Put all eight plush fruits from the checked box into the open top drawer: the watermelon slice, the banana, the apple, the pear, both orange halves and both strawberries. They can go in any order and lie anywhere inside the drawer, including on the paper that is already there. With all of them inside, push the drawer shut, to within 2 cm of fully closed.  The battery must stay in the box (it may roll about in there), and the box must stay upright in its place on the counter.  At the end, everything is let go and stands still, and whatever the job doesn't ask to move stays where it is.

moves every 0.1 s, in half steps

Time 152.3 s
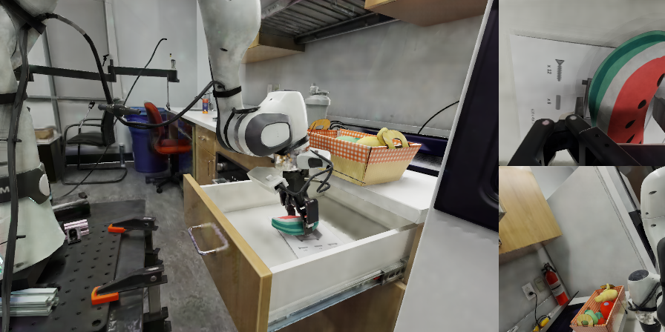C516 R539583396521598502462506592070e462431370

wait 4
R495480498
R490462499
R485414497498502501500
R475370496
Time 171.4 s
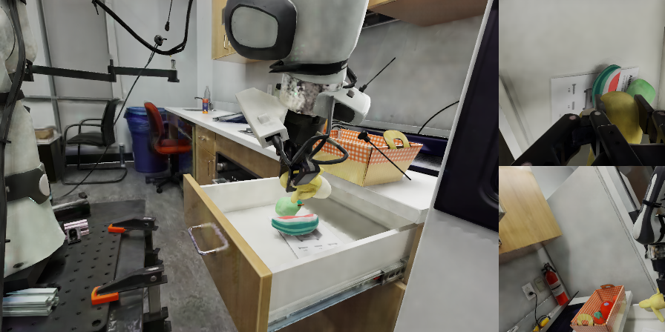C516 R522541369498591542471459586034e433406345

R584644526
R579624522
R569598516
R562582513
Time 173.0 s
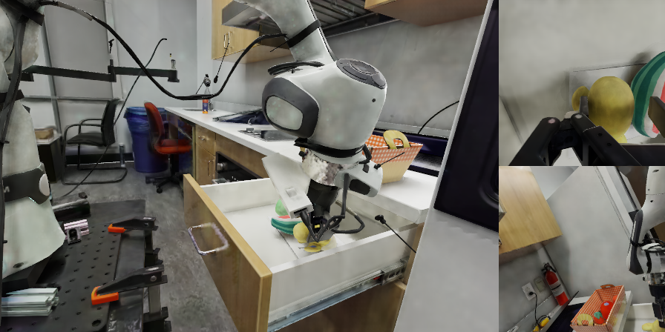C516 R535570374498591541471460587062e459423356

R503502501
hold
R498496501
R497496499
R497496499
R497496499
R497496499
R497496499
R497496499
R497496499
R498478492
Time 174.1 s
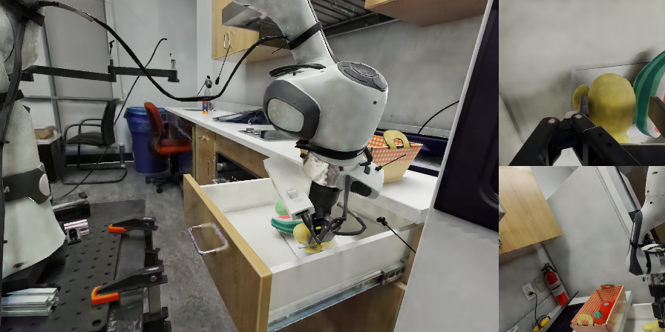C516 R535571374498591541471460587062e460423356

R498460485
R498416471497496499500
R492376461493492499500
R483336470487482498500
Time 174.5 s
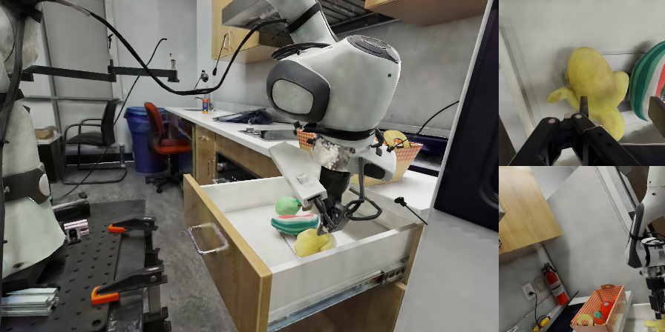C516 R539561369500592539467463587062e454419353

R478310485481472495500
R475302505475464493500
R475302516470460492500
R495326544470462492505
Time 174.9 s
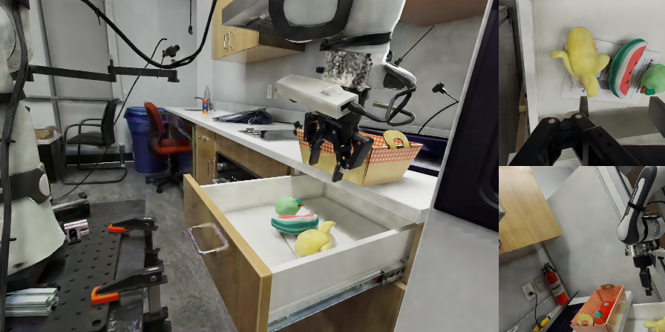C516 R540535369500596529450475583062e439409349

R518350565468464493505
R555400598472470495505
R583444619476476498500
R605486634477480499500
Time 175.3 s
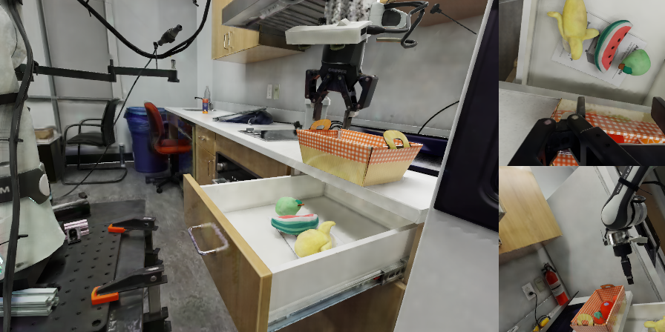C516 R546512385503598518432489573067e434407351

R619514638475484500500
R628526642475486500500
R633528643475486500500
R627540633477486499500
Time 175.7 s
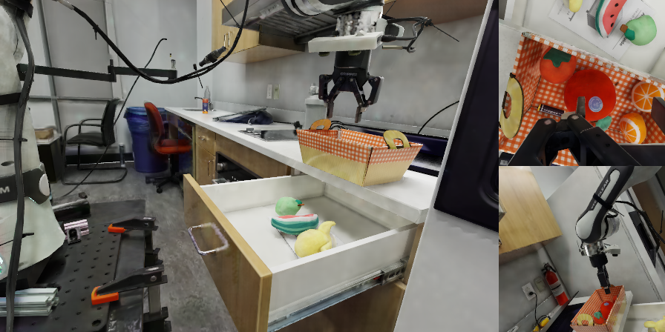C516 R561512407505599512425496566067e448416362

R621550622477486499500
R596576589479492500500
R573594560485498502500
R547588531488502502500
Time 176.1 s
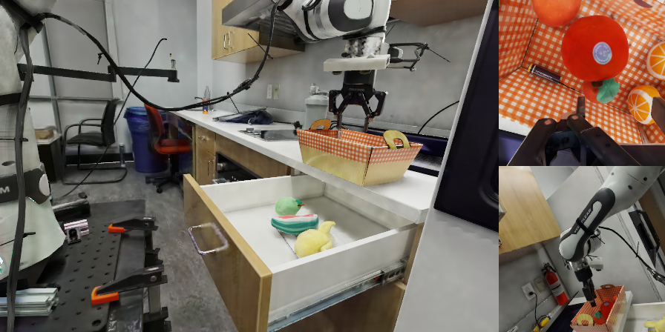C516 R573521421505600507421500561067e460430372

R530570513489504501500
R519540505491506500500
R515518503493506499500
R512506500495506498500
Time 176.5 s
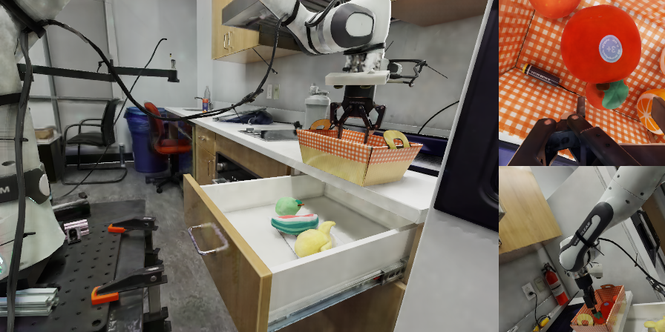C516 R575527422504600505421500561067e463436374

R509506500493504499500
R508508498494504501500
R505510497494504501500
R503512498494504501500
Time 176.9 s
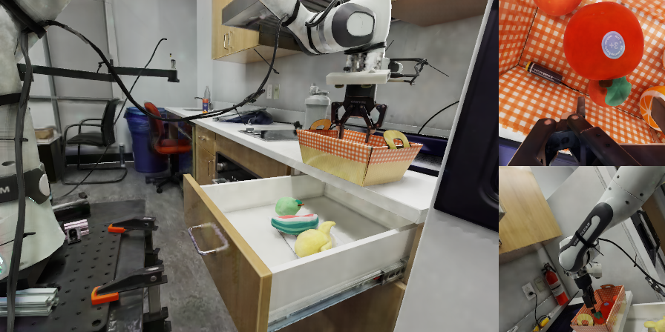C516 R576527422505600504421501562067e464436375

R501510497
R500504500
hold
R498496501
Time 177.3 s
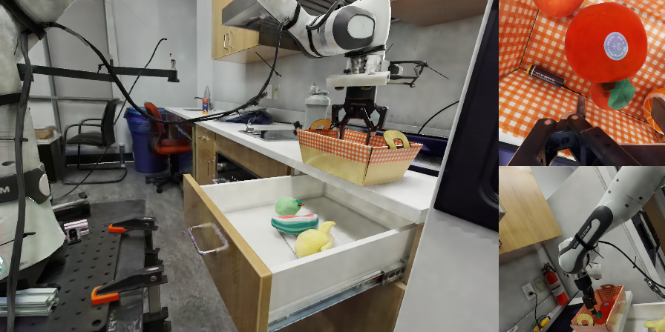C516 R576529422505600502422502563067e465438375

R498496501
hold
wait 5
R498518501
R500534500
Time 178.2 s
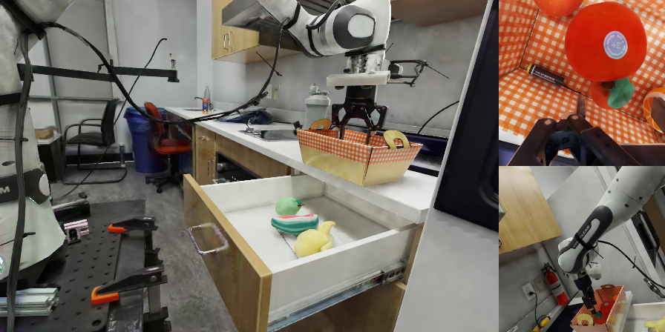C516 R576529422504600502422502563067e465438375

R501550502
R504560503
R507562505
R509560504
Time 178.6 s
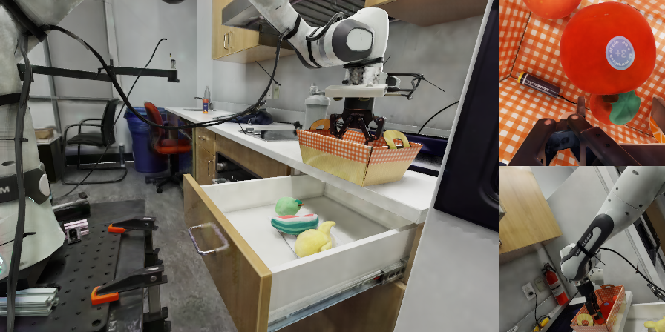C516 R576536422503600501422502563067e466441376

R509552504
R507544505
R507528505
R506516503
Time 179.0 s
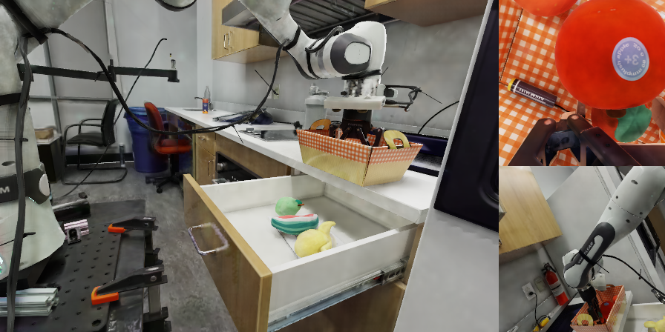C516 R576543422503600500422502562067e467444377

R506504503505500497460
R506496503505500497460
R506496503505500497460
R505496504505500497460
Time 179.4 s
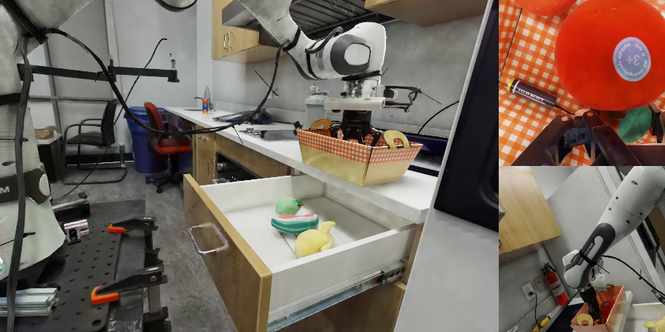C516 R576543422503600500422502562043e468444377

R505496504505500497460
R505496504505500497460
R505496504505500497460
R504496503505500497460
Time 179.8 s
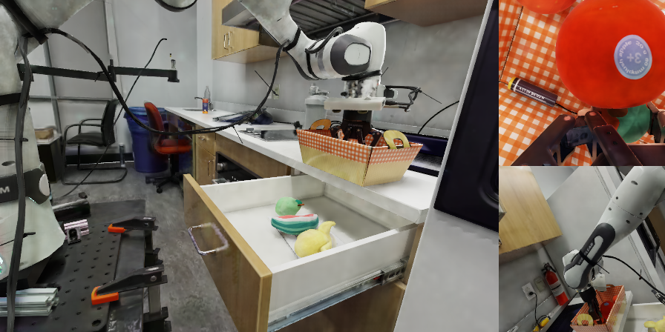C516 R577543422504600501422503562042e468444377

hold
hold
R496500500
R495498498
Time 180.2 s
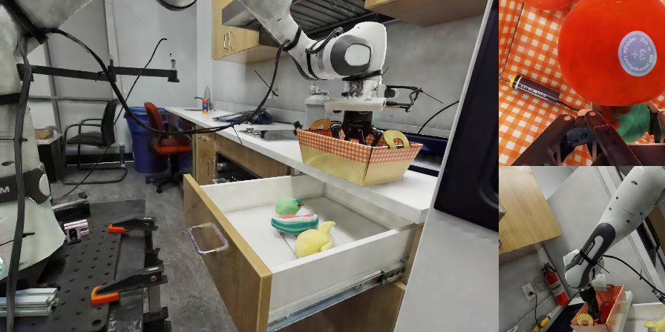C516 R578543422505600502422503563042e468444377

R495498498
R496498500
hold
hold
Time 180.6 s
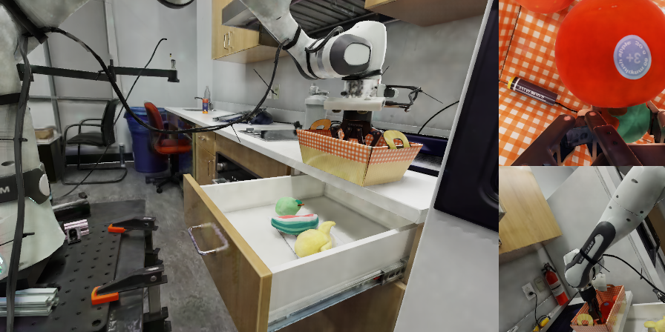C516 R577542422504600503422502563042e467443377

hold
hold
hold
R500484504
R498466508
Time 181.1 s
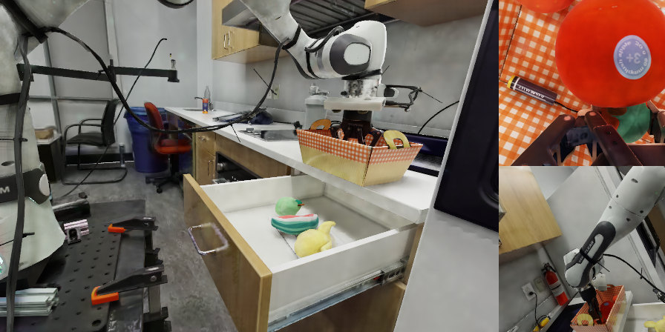C516 R577542423505600503422502562042e467442376

R490422519
R483386528
R458360528
R440350524
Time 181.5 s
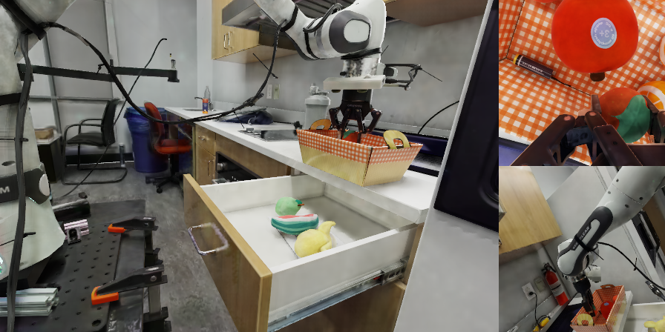C516 R576530426505600505421501561042e464438376

R401382499491494505490
R367420471487486505490
R334462446485482506490
R314488430486476508490
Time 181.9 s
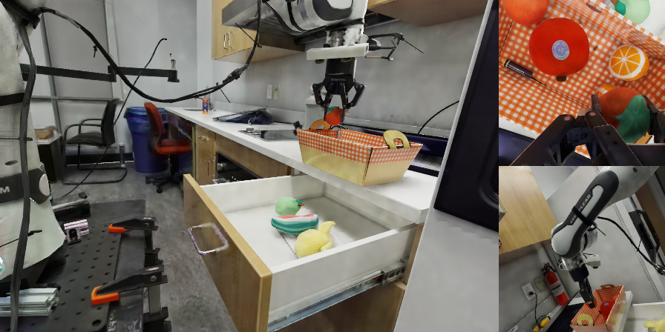C516 R559513427503600503416501555042e452423371

R307498422489474504490
R305502419490474503490
R308516420492470502490
R313528424492468502490
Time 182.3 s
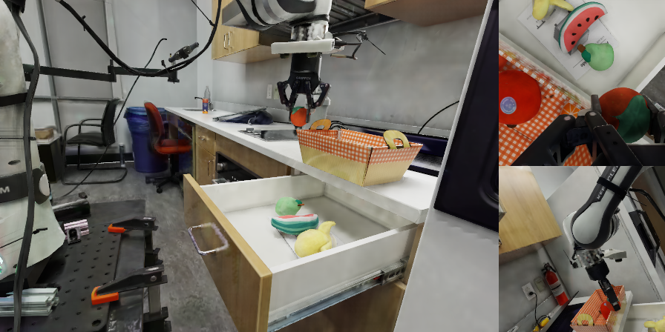C516 R532515418498600498409499542042e436410362

R337566431493472499490
R360596439495478498490
R404632455496486497490
R441654469496492497490
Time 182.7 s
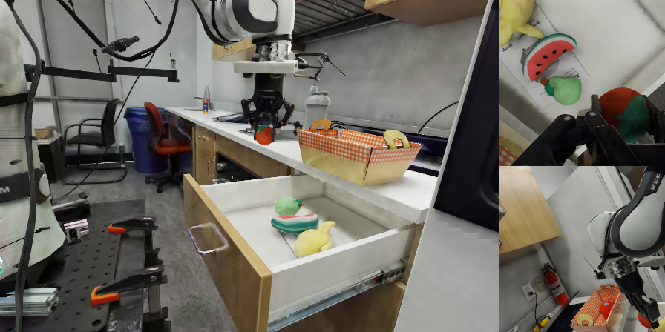C516 R510530410497600497405499532042e427405356

R481668483
R510676497
R526674506
R533670514
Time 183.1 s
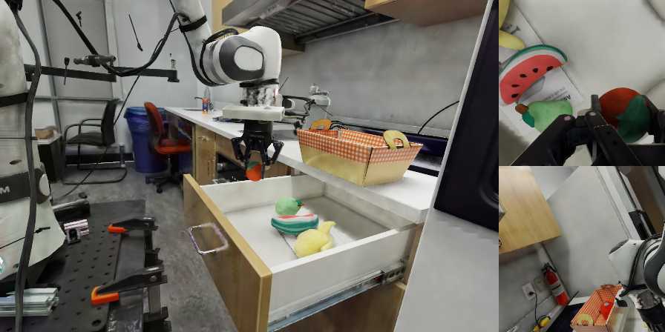C516 R507555408499600496405500530042e435410363

R534648515
R537628516
R538602515
R537584513
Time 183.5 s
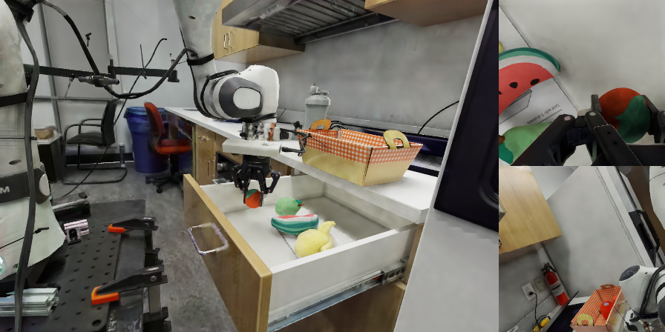C516 R507573408499600495405500530042e445419373

R535566513
R532554512
R529536511
R526522510
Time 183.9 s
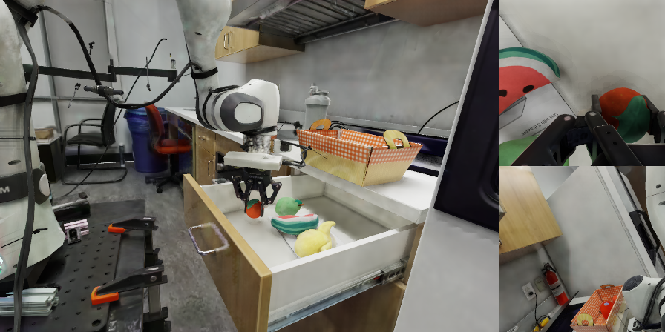C516 R508580409499600495405500530042e449423376

R525514509502502499521
R525510509502502499521
R525510507500502500521
R523510508500502500514
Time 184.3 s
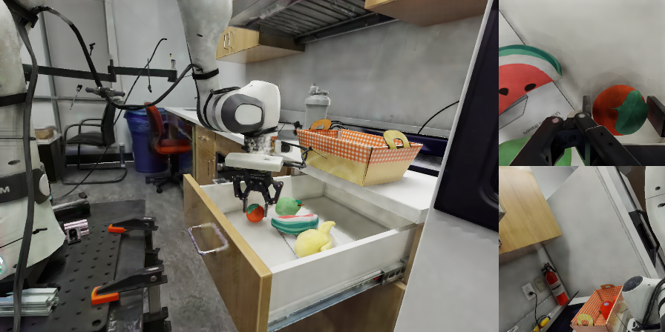C516 R509580409499600495405500531060e450424376

R519510505
R514510504
R505506502
hold
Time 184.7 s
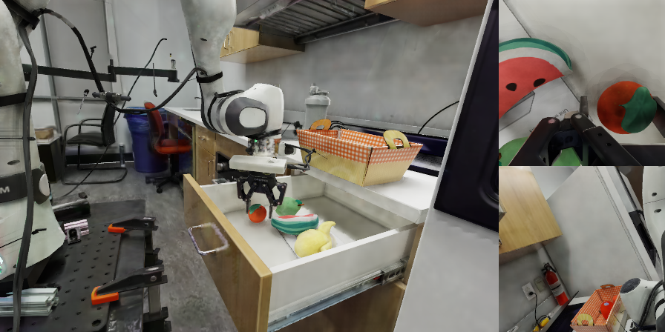C516 R512582410499600496405501531062e452426377

hold
R495496498
R496496497
R496496497
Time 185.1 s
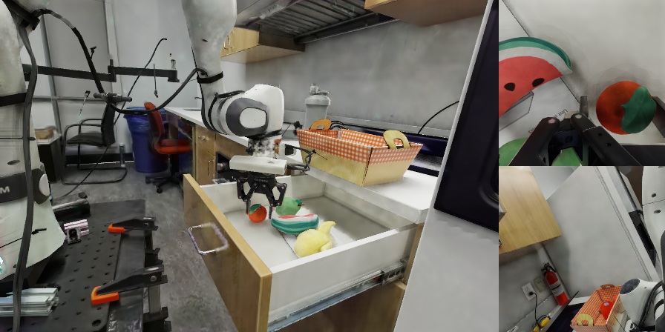C516 R512582410499600495405500531062e452426377

R497496499
R497496499
R499496498
R497496499
R499494498
R498476501
R498458501
R498412501
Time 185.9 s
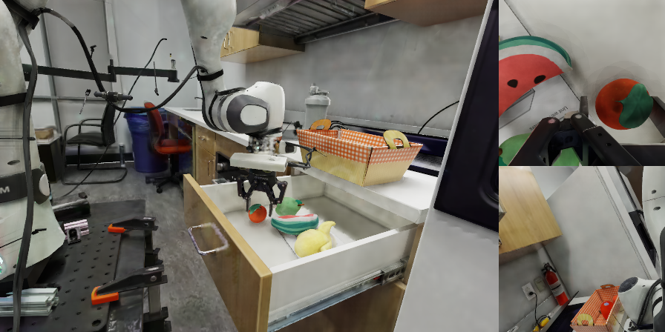C516 R512579410498600495405500531062e450424376

R498374501499496498500
R496336497497488499500
R492314491493482499500
R489304485490478499500
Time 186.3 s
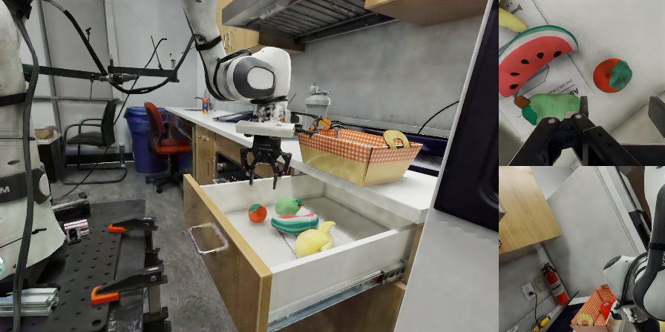C516 R513557412497600495404499526062e441414368

R490306483490476499500
R511314487489474497500
R534322490489472497500
R580352496489474497527
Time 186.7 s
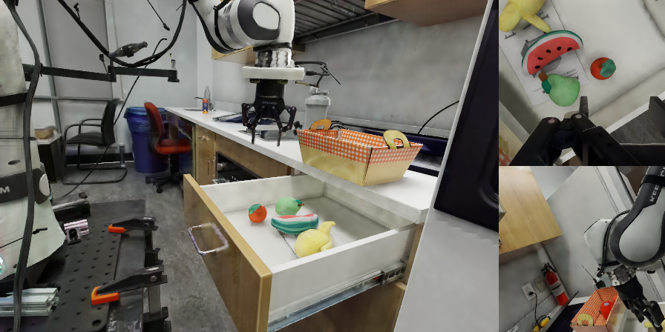C516 R513531411497600491401499515062e429406358

R619378504489474497527
R661428508489478497524
R688468512488482500515
R708504514488484500506
